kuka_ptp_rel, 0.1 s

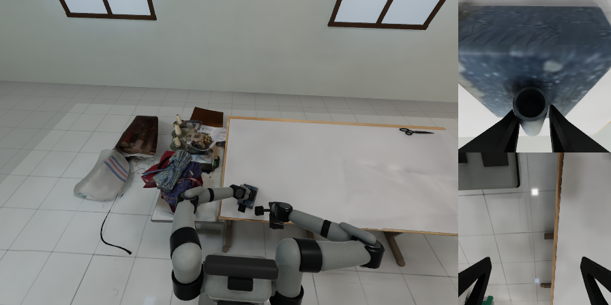R joints -54 73 -74 -141 -7 59 -58, 299 -207 246, -1 -2 -100, 100 -8 0, 89. L joints -63 12 -86 -75 -74 -17 -41, 496 -81 164, 50 -16 -85, 32 95 1, 28. Camera -91 33 1250, 65 1 -76, 2 -100 1

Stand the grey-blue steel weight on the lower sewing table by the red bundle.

L: PTP_REL {A1 -0.01, A2 -0.05, A3 -0.03, A4 0.04, A5 -0.06, A6 -0.07, A7 0.02}
L: GRIP(0.0)
